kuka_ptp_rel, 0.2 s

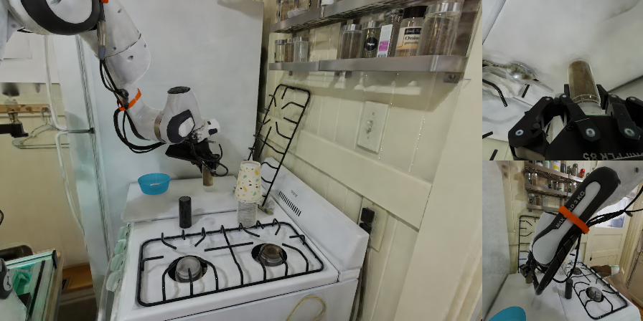R joints 20 22 10 -123 -8 171 -1, 584 349 122, 36 24 -90, -58 82 -1, 43. Camera 252 -535 496, 45 83 -33, 89 -46 5

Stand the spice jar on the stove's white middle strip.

PTP_REL {A1 0.07, A2 0.17, A3 -0.06, A4 0.06, A5 -0.11, A6 0.11, A7 0.07}
GRIP(3.4)
